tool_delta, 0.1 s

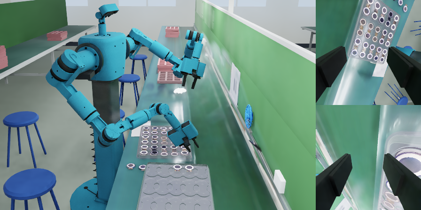R 192 839 1622, 54 82 17, -84 54 7, 45. L 185 576 1921, -25 92 -30, -90 -34 -29, 58. Camera 900, 0 34 94, 100 0 0

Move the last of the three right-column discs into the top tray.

R486502503503497494501 L502502504500501501499
